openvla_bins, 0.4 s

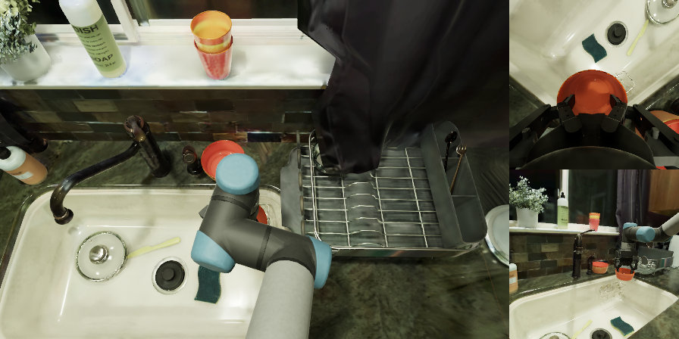R -28 137 815, 0 46 89, -72 -62 32, 71. Camera 823, -1 -45 -89

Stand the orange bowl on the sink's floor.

124 183 180 127 114 102 254
